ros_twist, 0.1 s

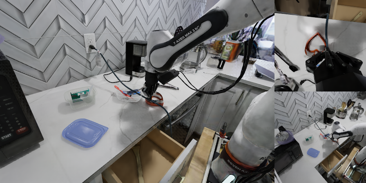R 442 -26 39, 1 0 -100, 5 100 1, 4. Camera 155 508 446, 49 -70 -52, -80 -60 5

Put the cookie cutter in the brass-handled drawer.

twist: {linear: {x: -0.037, y: 0.021, z: 0.172}, angular: {x: -0.01, y: 0.00, z: -0.02}}
gripper: {position: 0.000}
